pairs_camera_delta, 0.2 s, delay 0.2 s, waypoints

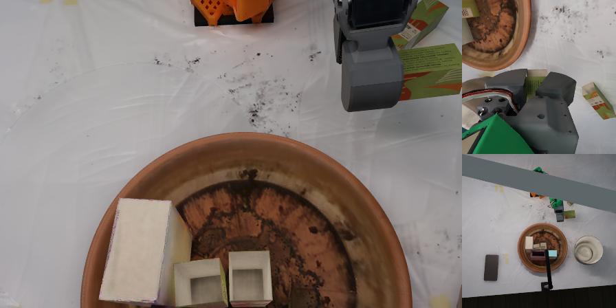R 110 -71 318, 20 65 73, 6 -75 65, 28. Camera 359, -3 -42 -91

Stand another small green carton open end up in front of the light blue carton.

position x=+0 y=+8 z=-21 rotation rx=-10.2 ry=-6.3 rz=-11.0 grip=-10
